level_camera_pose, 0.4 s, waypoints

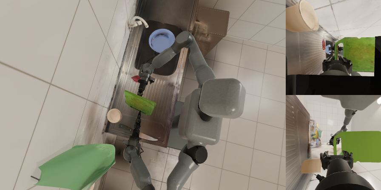R -46 1226 177, -27 -15 -95, 8 -99 14, 81. L -24 1220 119, 18 15 97, 7 -99 14, 22. Camera 1578, 0 98 20, 100 0 0
R488806294473485405508401514081 L494805280518515597507401514022

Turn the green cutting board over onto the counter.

R489806293474485405507401514046 L494805280518515597507401514000
